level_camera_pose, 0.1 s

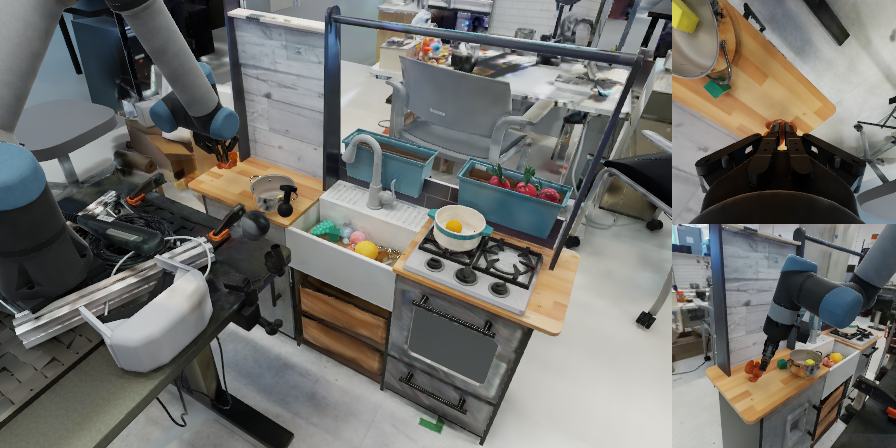R -342 662 1179, 2 97 26, -99 6 -15, 7. Camera 758, 0 62 79, 100 0 0
R415666545502597526401506485007

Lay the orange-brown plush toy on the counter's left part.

R406669547504596528400505495000
